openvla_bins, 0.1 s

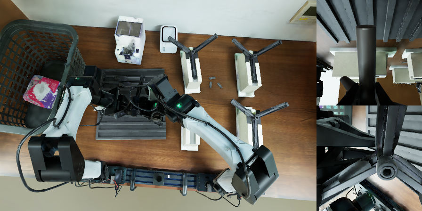R -82 27 732, -73 18 66, 68 21 70, 98. L -117 10 779, 69 26 67, 6 -95 31, 15. Camera 897, 1 -30 -95

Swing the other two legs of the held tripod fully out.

128 128 128 128 128 128 254 128 128 128 128 128 128 0
